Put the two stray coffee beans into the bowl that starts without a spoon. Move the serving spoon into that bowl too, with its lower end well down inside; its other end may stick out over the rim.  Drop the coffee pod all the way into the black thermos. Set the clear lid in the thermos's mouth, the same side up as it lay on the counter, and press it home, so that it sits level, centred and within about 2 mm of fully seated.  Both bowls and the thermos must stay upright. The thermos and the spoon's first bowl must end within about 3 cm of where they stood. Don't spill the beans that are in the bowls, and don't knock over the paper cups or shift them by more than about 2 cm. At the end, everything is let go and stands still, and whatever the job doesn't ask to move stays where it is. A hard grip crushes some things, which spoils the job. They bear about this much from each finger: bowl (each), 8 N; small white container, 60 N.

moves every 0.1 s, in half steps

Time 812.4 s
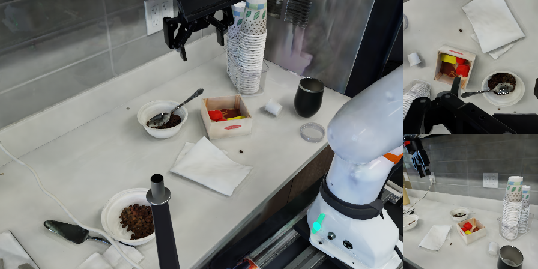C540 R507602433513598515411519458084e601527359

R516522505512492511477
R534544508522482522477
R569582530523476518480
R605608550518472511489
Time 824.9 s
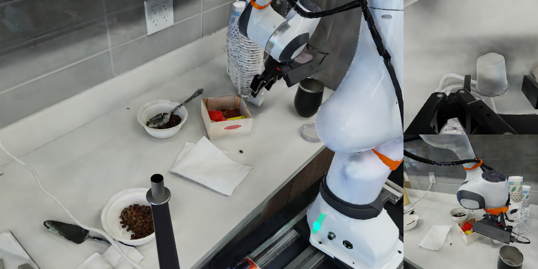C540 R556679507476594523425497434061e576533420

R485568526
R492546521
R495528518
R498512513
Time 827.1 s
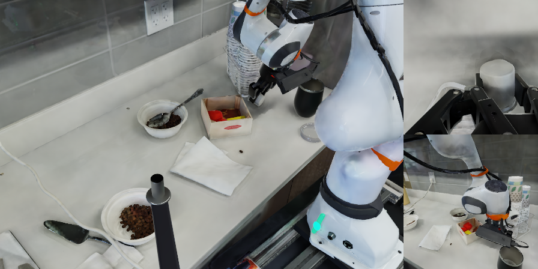C540 R555686511477594523425498434036e573538428

R499500498498500501465
hold
hold
hold
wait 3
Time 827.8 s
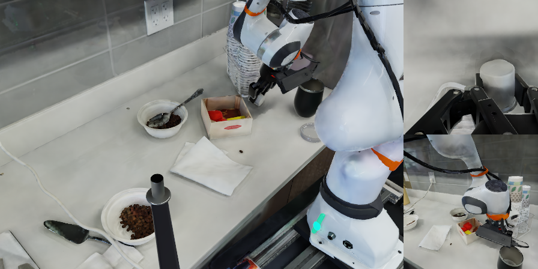C540 R555686511477595523425497434036e573538428

hold
hold
hold
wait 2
R506478492
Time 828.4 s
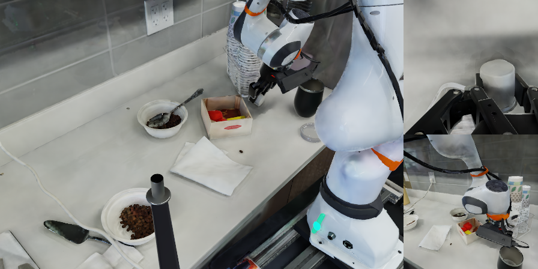C540 R555686511477595522425497434036e574537427

R512456486
R521432474
R528412463501500504490
R542384448499500511490
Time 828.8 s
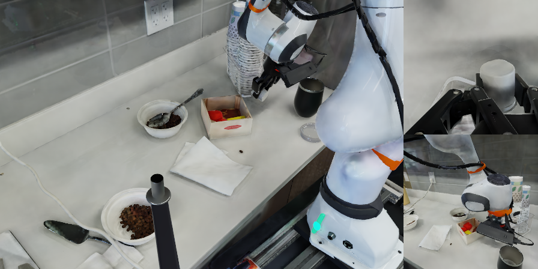C540 R557679510477595521425496434036e576534421

R553364436497500518490
R579348440496500512490
R601340448496500501490
R629360451491500486490
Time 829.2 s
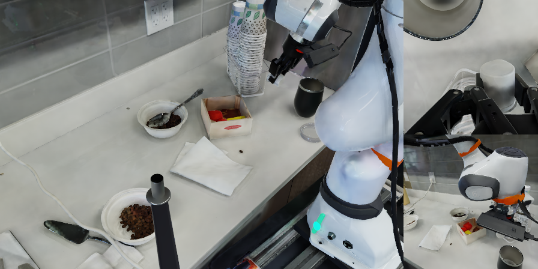C540 R570660504474595517425492434036e586525404

R648386451489500474490
R649430453483502468490
R642464458481502466490
R594506471483502474490
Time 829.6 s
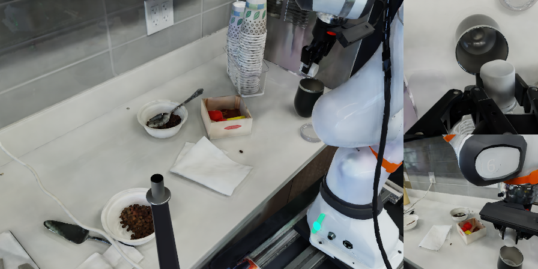C540 R592649497489599508424497435036e592523391

R551534489487500479490
R518546505492500488490
R504552511496498493490
R499536517
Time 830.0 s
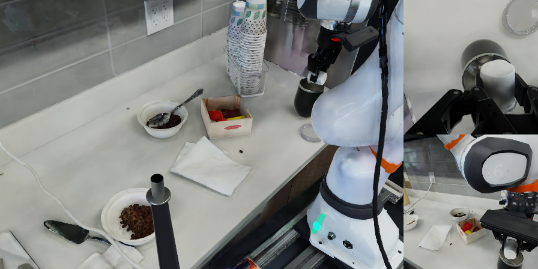C540 R597655493495600502424498435036e592523394

R499520523
R497506524506498498490
R496498527506498498490
R495496525506498498490
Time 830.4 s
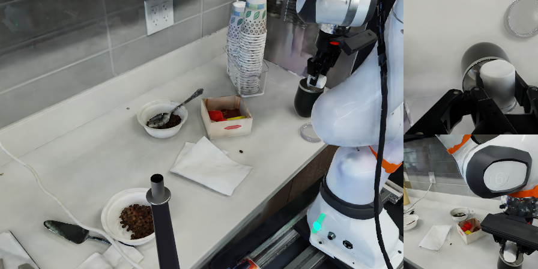C540 R597657494496600501424498435036e591524397

R495496525506498498490
R498498520
R502500512
R504502507
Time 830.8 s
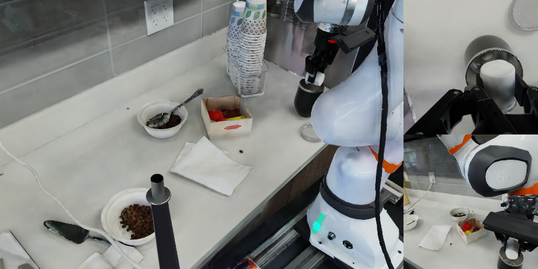C540 R596657496496600503425500434036e591524397

R505502503
hold
hold
hold
hold
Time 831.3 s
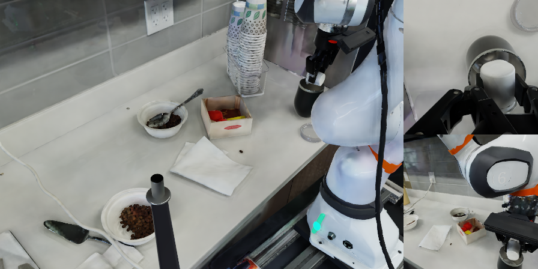C540 R597657497497600504424500435036e591524398

R497498499500500500540
R499498498500500500540
R499498498500500500540
R499498498500500500540
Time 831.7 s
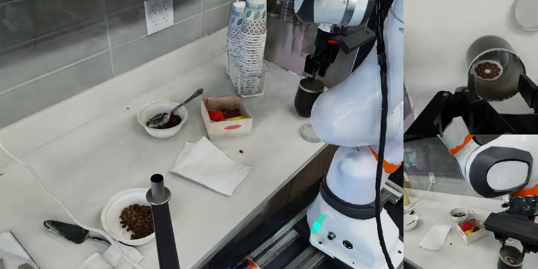C540 R597657497497600504424500435058e591524398

R499498498500500500531
R499498498500500500522
R499498498500500500513
hold
